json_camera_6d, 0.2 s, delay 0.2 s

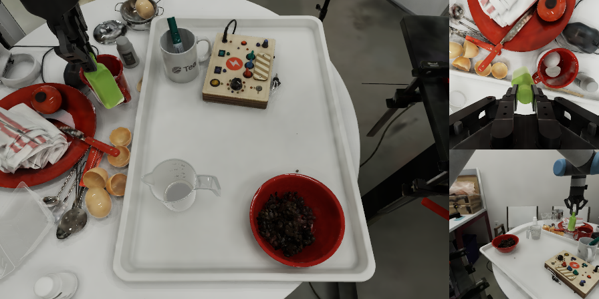R -235 -158 504, 1 45 89, -21 -87 44, 18. Camera 568, 0 -45 -89
{"arm": {"position": [-0.235, -0.158, 0.504], "rotation": [-0.977, 0.193, -0.091, -0.213, -0.870, 0.445], "gripper": 0.018}}

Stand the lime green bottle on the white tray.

{"arm": {"position": [-0.238, -0.161, 0.498], "rotation": [-0.977, 0.189, -0.099, -0.213, -0.872, 0.440], "gripper": 0.000}}
